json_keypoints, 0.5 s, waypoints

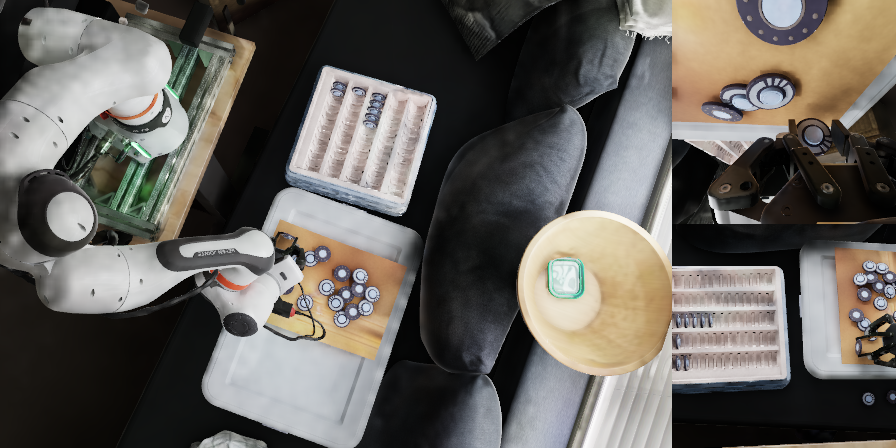R 348 -118 -148, -5 67 -74, -100 -4 3, 41. Camera 553 -318 1200, -7 20 -98, 94 34 0
{"arm": {"points": [354.0, -199.0, -58.9, 378.5, -117.2, -148.6, 317.2, -119.7, -146.7]}}

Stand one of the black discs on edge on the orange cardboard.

{"arm": {"points": [356.0, -199.8, -69.8, 358.9, -118.1, -158.2, 337.4, -119.2, -157.3]}}
